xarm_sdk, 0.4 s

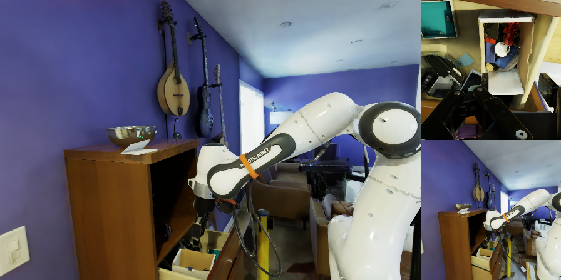R 469 -2 279, 20 4 -98, -21 98 0, 60. Camera 117 612 715, 42 -90 -12, -91 -42 -4
arm.set_servo_cartesian([468.7, -2.5, 278.8, -179.9, 11.7, -167.7])
arm.set_gripper_position(586)

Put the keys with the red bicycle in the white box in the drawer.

finish()
